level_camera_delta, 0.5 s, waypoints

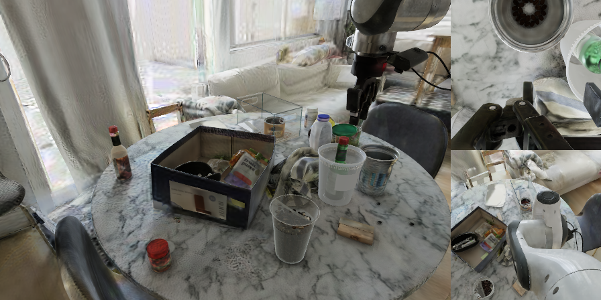R 340 281 701, 0 100 1, -71 1 -70, 50. Camera 491, -2 46 89, 100 3 0

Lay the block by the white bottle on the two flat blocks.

R608631644529480536499
